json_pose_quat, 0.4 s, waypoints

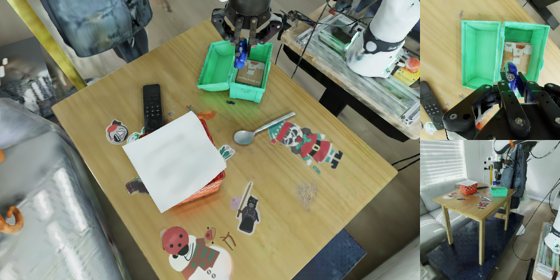R 543 -109 109, -3 -1 -100, -66 75 1, 20. Camera 873 178 550, -28 -34 -90, -77 64 0
{"arm": {"position": [0.543, -0.109, 0.109], "rotation": [0.015, 0.354, -0.935, -0.002], "gripper": 0.020}}

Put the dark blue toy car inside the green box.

{"arm": {"position": [0.511, -0.102, 0.099], "rotation": [0.000, 0.311, -0.950, -0.003], "gripper": 0.000}}
